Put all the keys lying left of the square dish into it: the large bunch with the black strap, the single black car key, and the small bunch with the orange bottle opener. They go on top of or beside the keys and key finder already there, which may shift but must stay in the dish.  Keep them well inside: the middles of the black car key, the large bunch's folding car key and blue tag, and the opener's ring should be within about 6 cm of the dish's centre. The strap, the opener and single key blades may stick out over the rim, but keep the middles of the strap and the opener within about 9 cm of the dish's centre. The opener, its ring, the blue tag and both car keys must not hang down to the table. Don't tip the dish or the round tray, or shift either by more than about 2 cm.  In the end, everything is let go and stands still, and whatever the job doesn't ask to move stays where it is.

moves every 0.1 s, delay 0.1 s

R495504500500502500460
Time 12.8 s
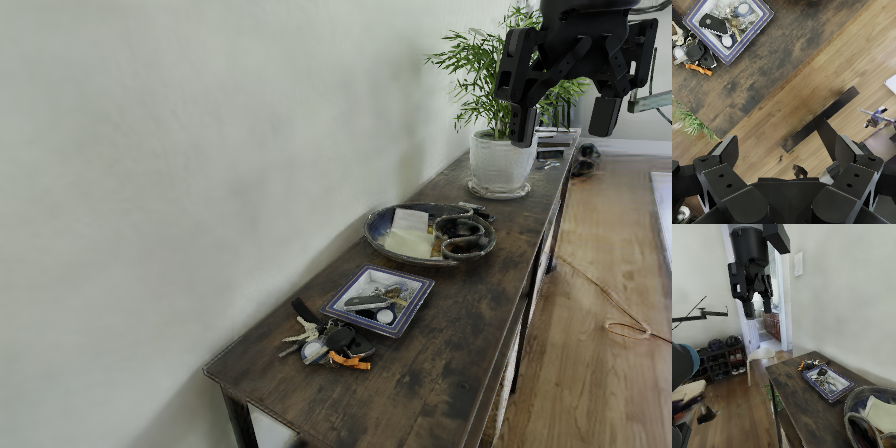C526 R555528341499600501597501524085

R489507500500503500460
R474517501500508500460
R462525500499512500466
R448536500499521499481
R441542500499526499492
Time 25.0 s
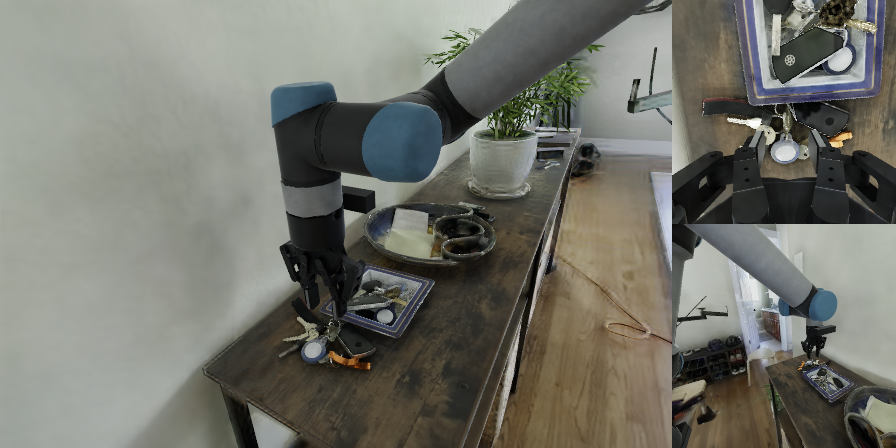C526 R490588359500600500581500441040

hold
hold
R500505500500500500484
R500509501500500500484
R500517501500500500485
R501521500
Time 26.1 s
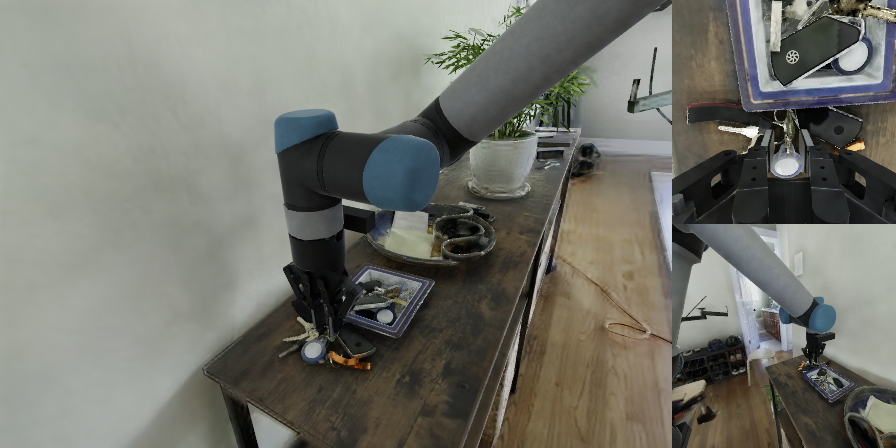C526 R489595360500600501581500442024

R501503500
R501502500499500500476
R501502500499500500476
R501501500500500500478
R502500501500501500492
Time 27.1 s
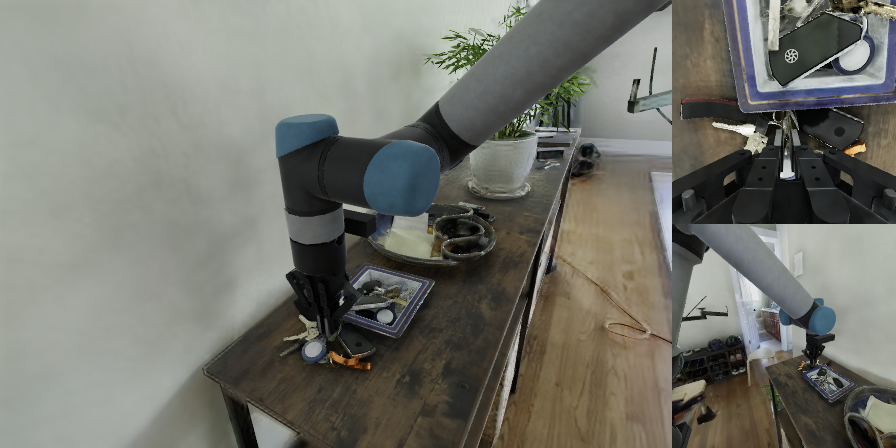C526 R490597359500600500581500442006

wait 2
R498498500
R495496499
R488492495
R483490491
R486478492
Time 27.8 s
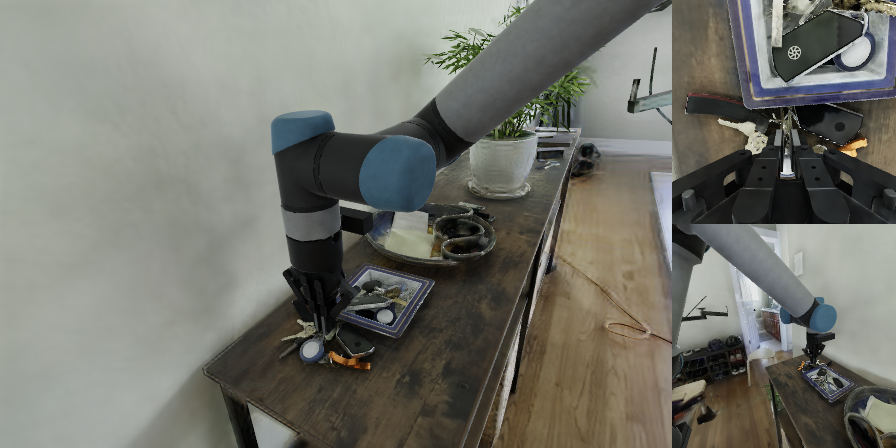C526 R488595359500600500581500441006

R492468494
R497453496
R498446495
R502446493
R504452491
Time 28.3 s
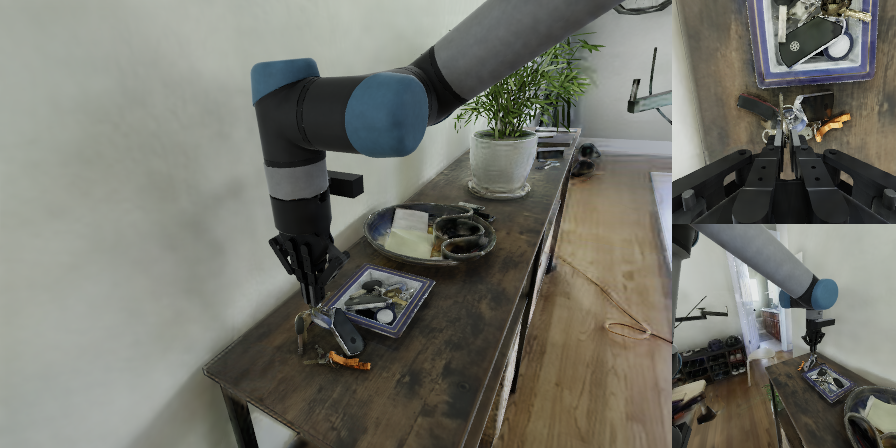C526 R486579357501600499581499441006

R504466491
R502476493
R499488495
R498493496
R497496497
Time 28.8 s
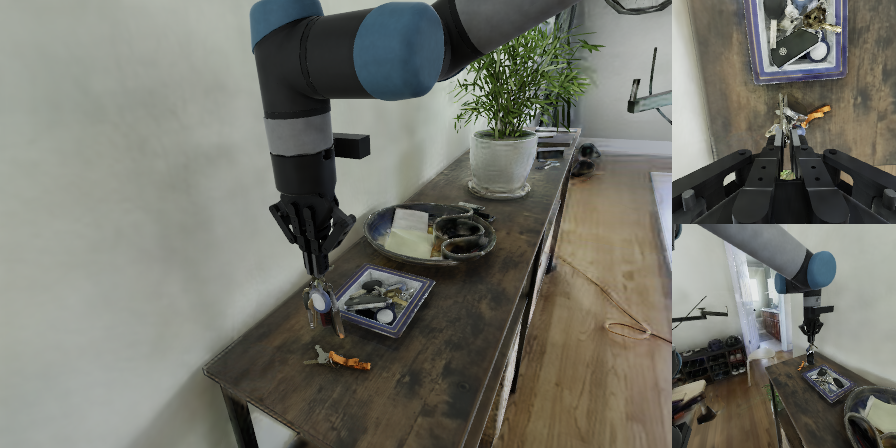C526 R489567356500600499581499441006

R497497496
R497497496
R497497496
R498498498
R498499499
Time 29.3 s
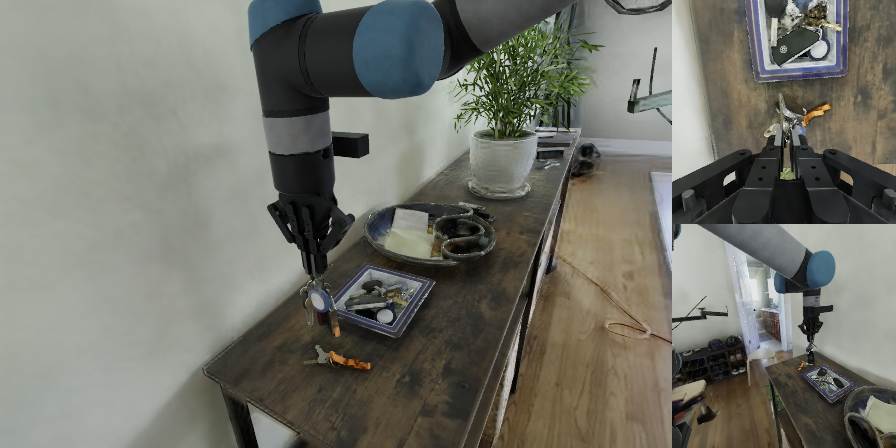C526 R488567355500600500581500441006

hold
hold
hold
hold
hold
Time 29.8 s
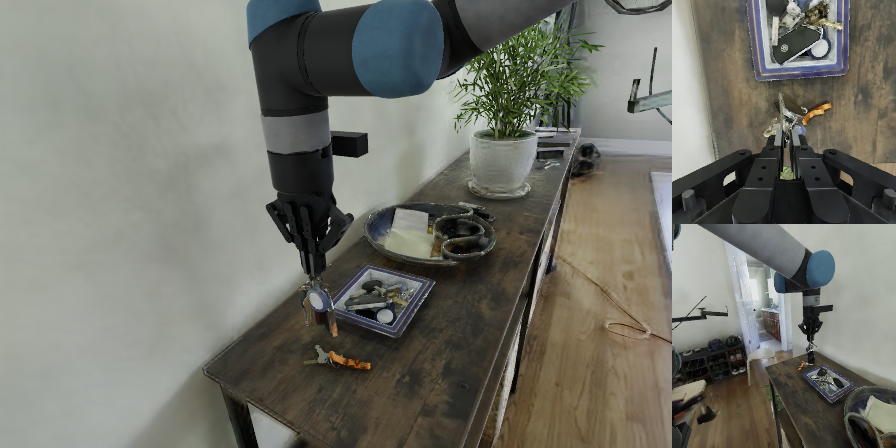C526 R488567355500600500581500441006

hold
hold
hold
hold
hold
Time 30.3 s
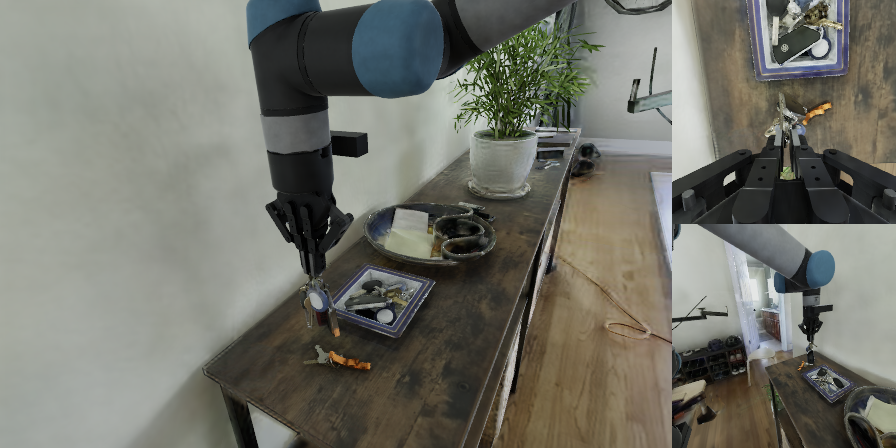C526 R488567355500600500581500441006

R506503503500498500494
R511505507500496500494
R524511518500491499494
R533516528500487499494
R536519539500490500494
R532518544500496500494
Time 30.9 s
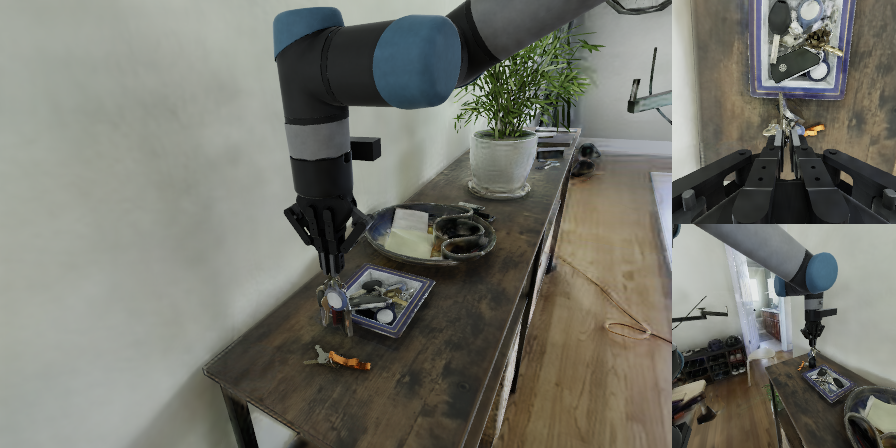C526 R495571360500600500588500452006

R527516544
R525517540
R521514532
R518512527
R516510522
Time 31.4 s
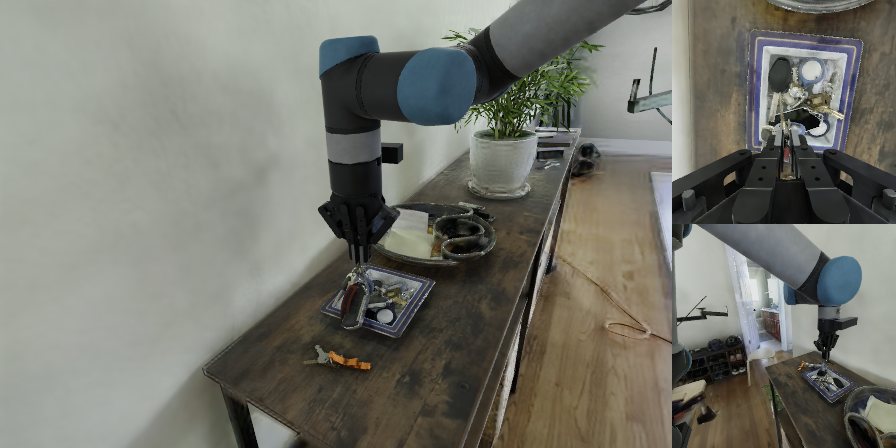C526 R505577377500600501589500454006

R515511522
R514510520
R513509518
R510506512
R507504507
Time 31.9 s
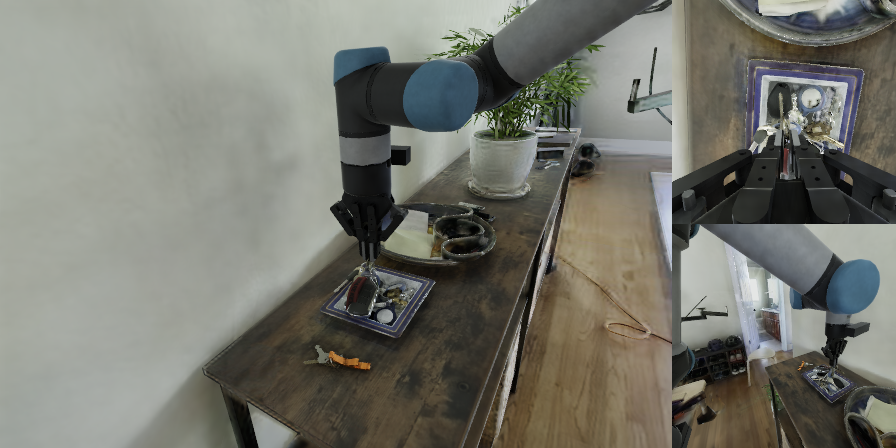C526 R509580384500600501589500454006

R505502504
R506502504
R506502503
R504502502
R502501501
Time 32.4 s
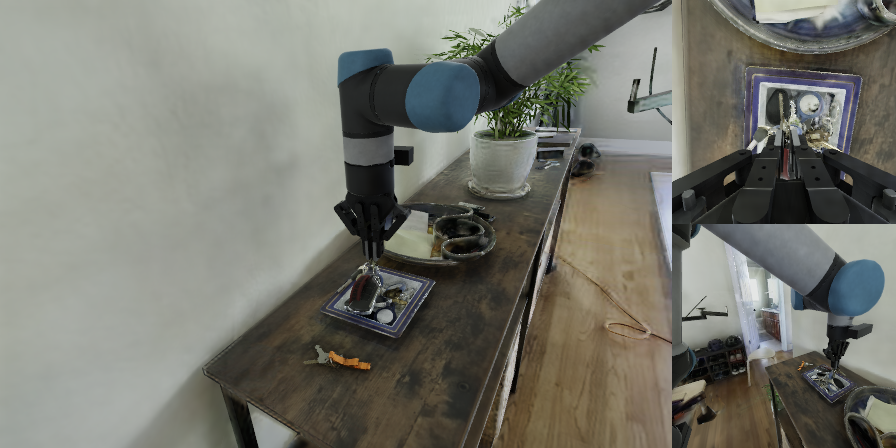C526 R510581385500600500589500453006

hold
hold
hold
hold
R500500500500500500514
R500500500500500500512
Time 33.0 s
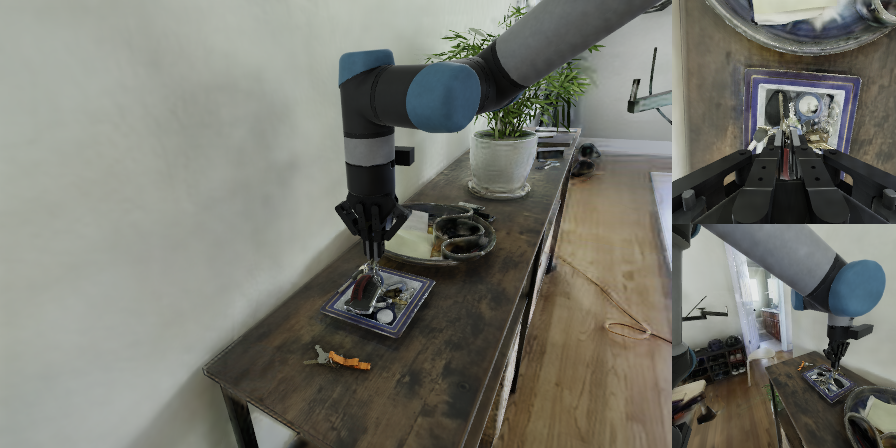C526 R510581385501600500588500453006

R500500500500500500512
hold
hold
hold
hold
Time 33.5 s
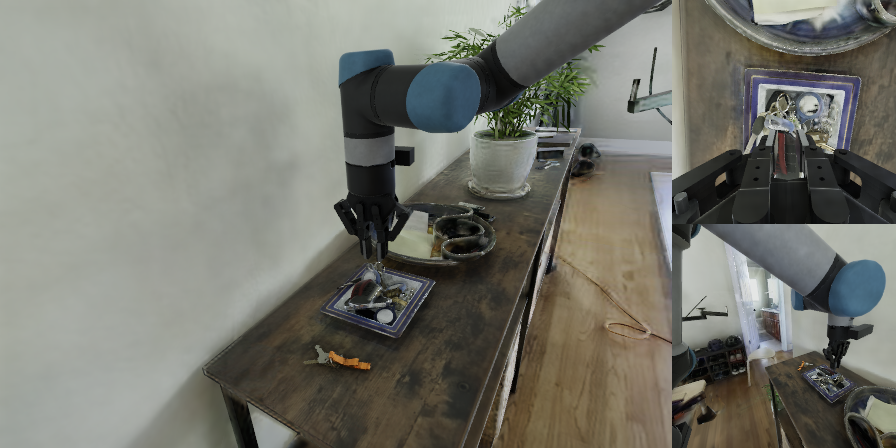C526 R510581385501600500588500453018

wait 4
R500494499
R499489498
R496482489500505500500
R493479481500511501500
R487485462500525501500
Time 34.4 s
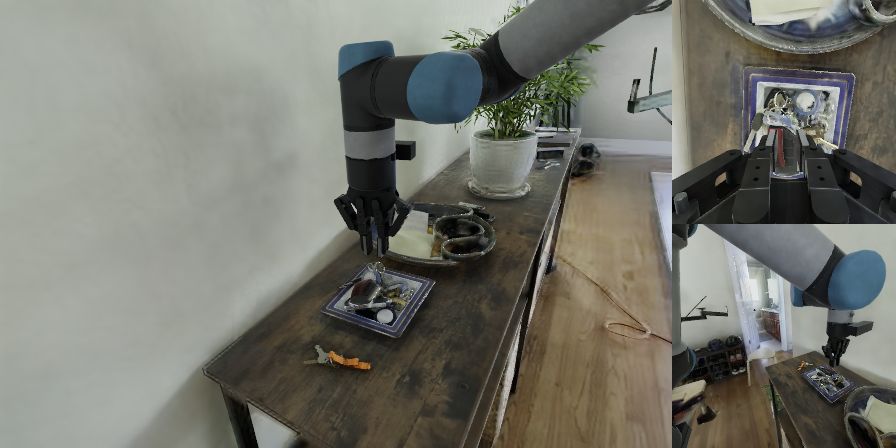C526 R511578385501600500588499452018

R483494450501534501500
R480503439500543500500
R479504438500546500500
R480511441500549500518
R480517446501548500518
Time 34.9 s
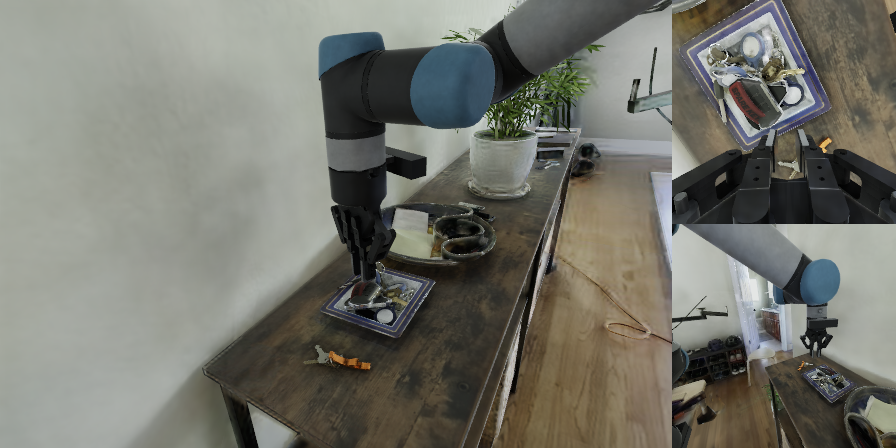C526 R504577362500600500543499410018

R483527456500541500517
R485532462500534500506
R490529476500522500500
R494521485500515500500
R497511493500506500500
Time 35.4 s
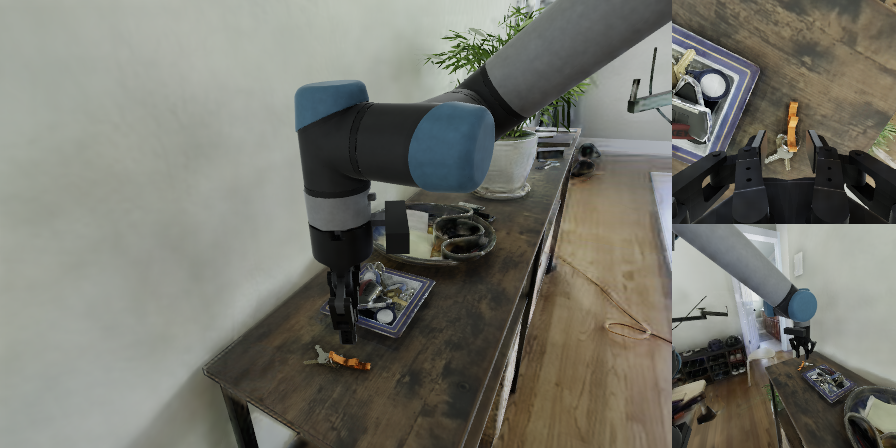C526 R498588347500600500488500401036

R498505493
R498501494
R498501494
R498501494
R498501494
R499501496
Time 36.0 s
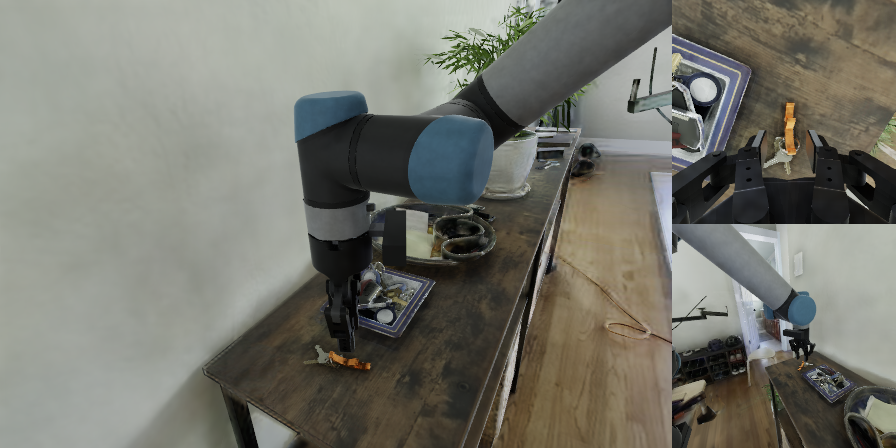C526 R498590346500600500484500401036

R499500498
hold
hold
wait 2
R499505500500500500490
R499510500500500500490
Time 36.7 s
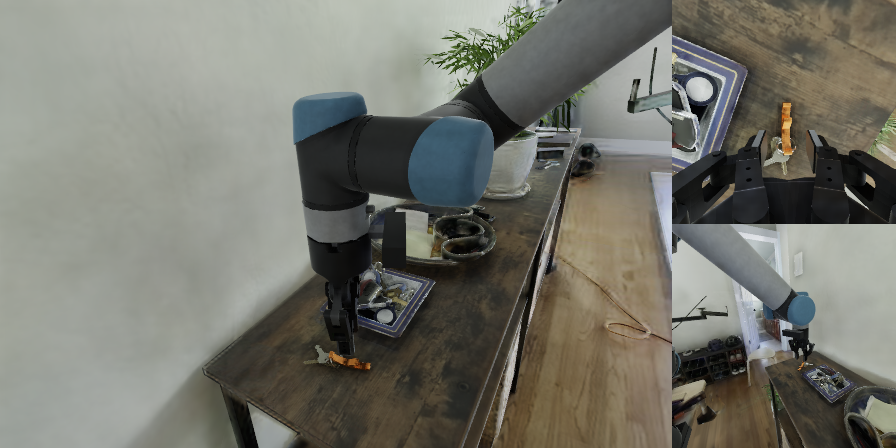C526 R498590346500600500484500401036

R499519500500500500490
R500524500
R500522500
R501515500
R501509500
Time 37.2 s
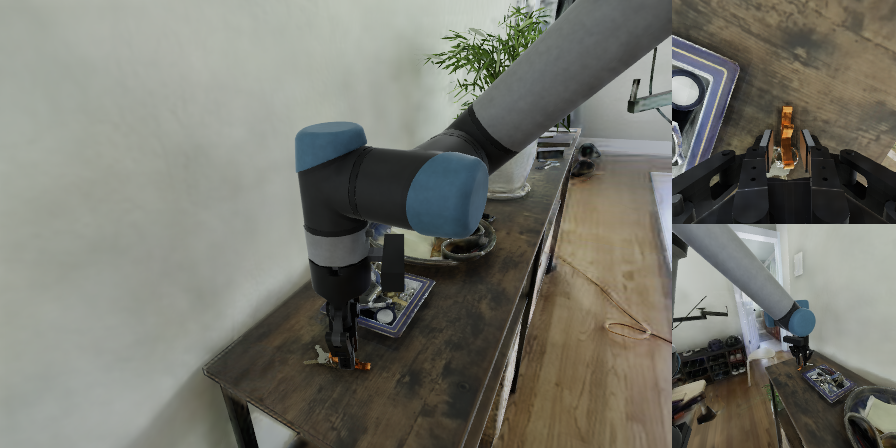C526 R497598346500600500484500401025

R501508499
R501505500
R501503500
R501501500500500500475
R501501500500500500475
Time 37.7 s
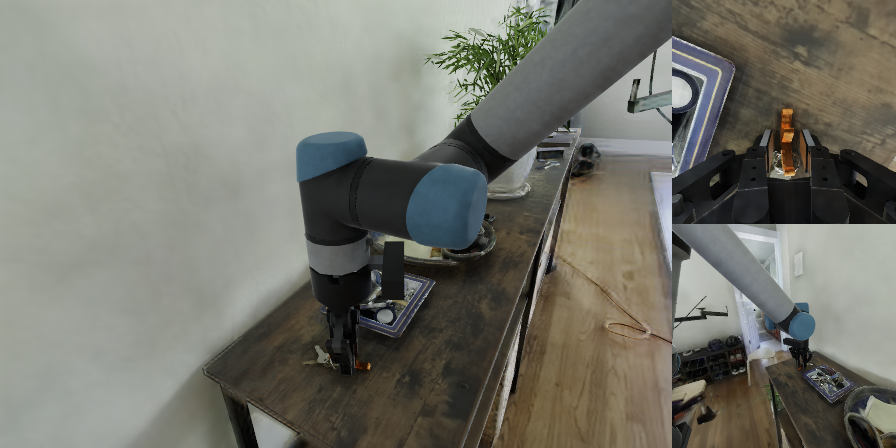C526 R497600346500600500484500401025

R501500500500500500476
R501500500500500500490
R501500500500500500490
R501500500500500500490
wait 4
R501493500
R501487500
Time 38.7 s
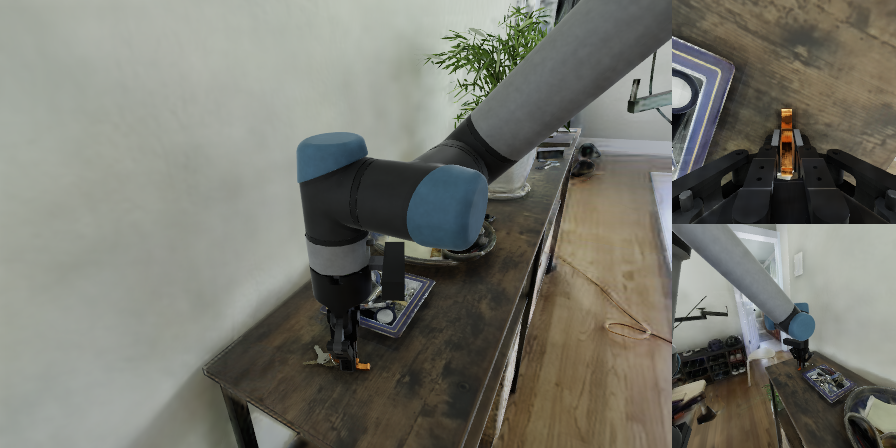C526 R497600346500600500484500401010

R500468500500491500490
R499453501500483500490
R501441504500467501490
R504442507500458501490
R507458510500460501490
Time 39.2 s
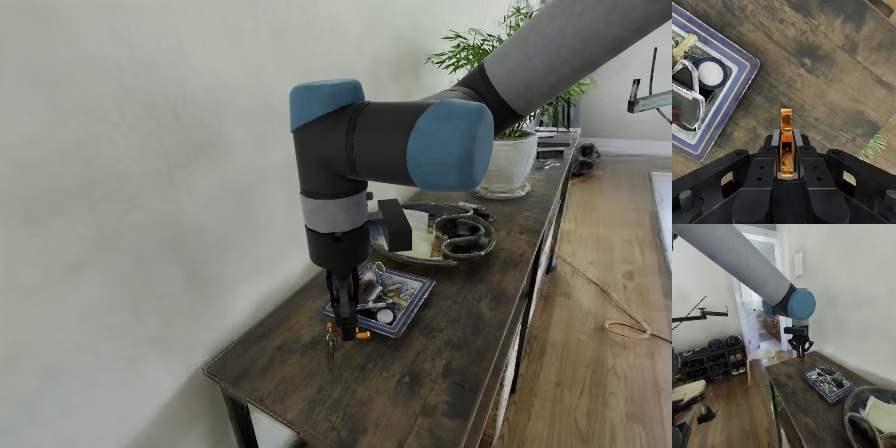C526 R498584345501600499511499401010

R508473513500469500490
R506489511501486500491
R502493508501494501491
R500496506
R501497505
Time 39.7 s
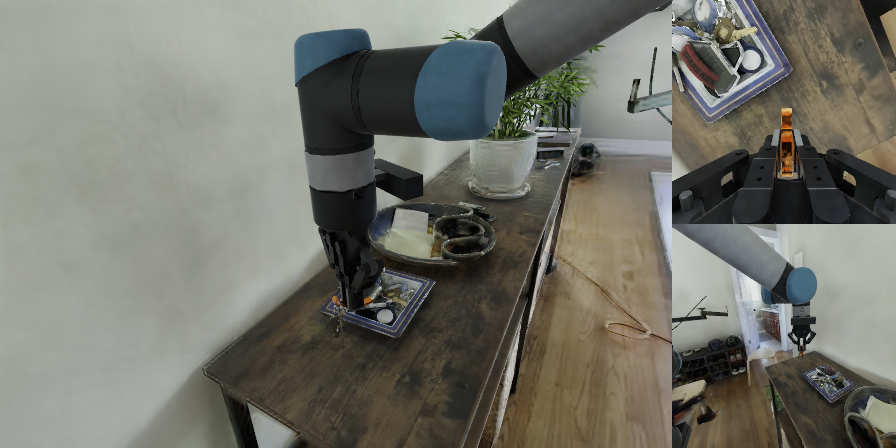C526 R500576347501600500545499411010

R502497505
R502497505
R501498504
R500499502
hold
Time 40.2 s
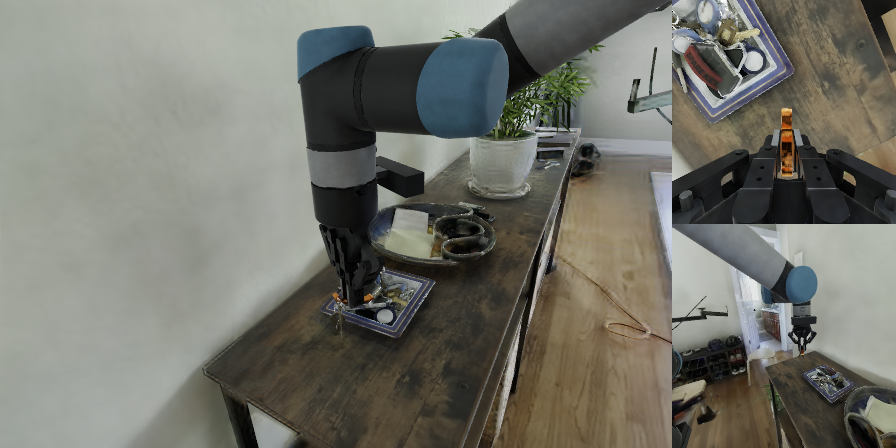C526 R500575348500600500544500410010

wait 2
R503502505499498501491
R506506510498496501491
R514515521496488504491
R520522529494482507491
R523524533492478508491
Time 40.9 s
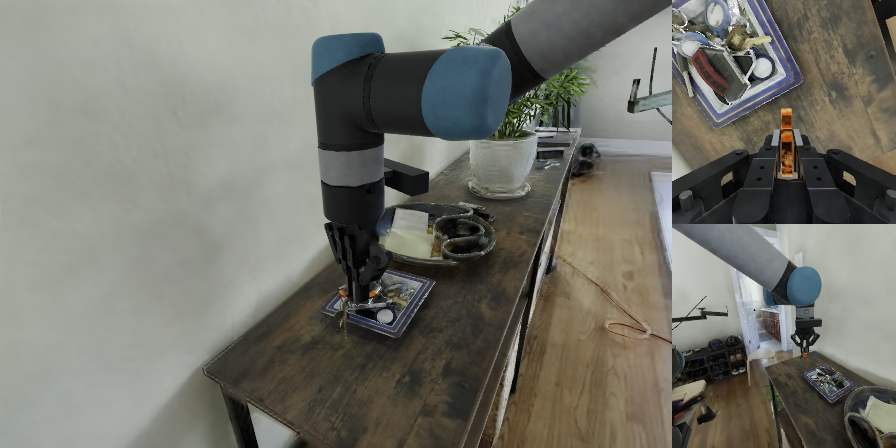C526 R502577352498600498549499413010

R521522530492479508491
R519518527493480507491
R519517526493481507491
R518515526493483506491
R518515527494484506491
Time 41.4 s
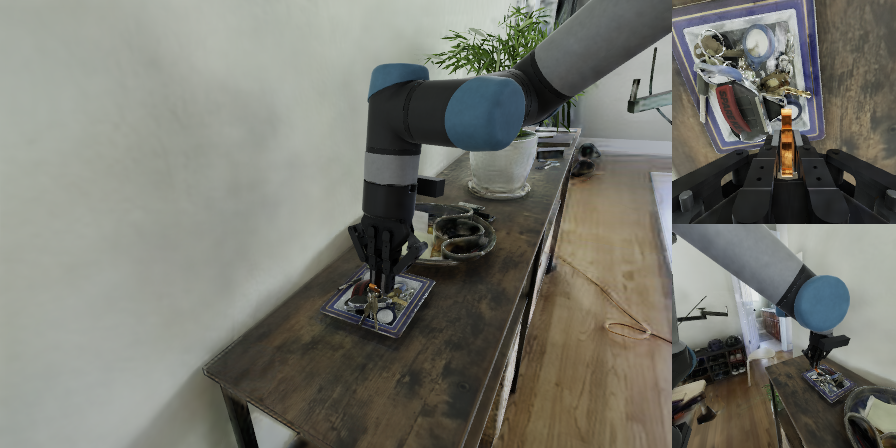C526 R512585367488598484576499436010

R516513524496489504491
R514511520497492503491
R510509515498497501491
R509508514
R507507512
